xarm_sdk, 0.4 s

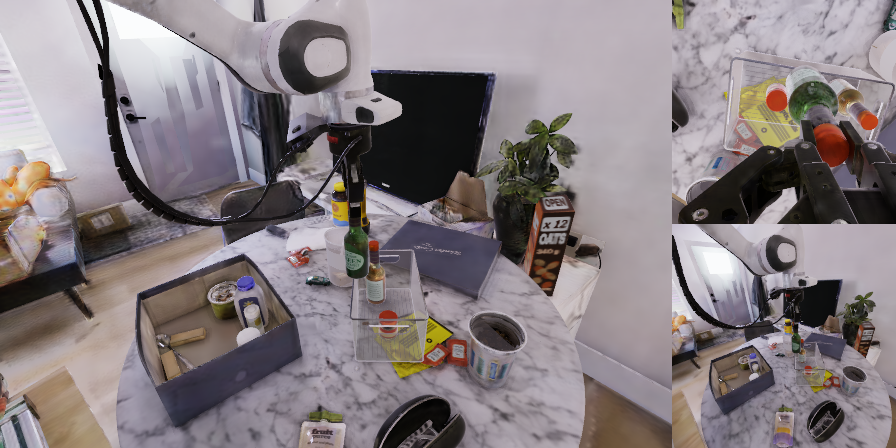R 626 -80 323, 3 0 -100, 72 70 2, 24. Camera 179 -436 601, 65 59 -48, 64 -76 -7
arm.set_servo_cartesian([626.2, -80.3, 322.7, 178.7, 1.0, 134.1])
arm.set_gripper_position(236)

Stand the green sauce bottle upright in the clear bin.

arm.set_servo_cartesian([712.6, -127.1, 314.6, 180.2, 0.2, 134.3])
arm.set_gripper_position(0)
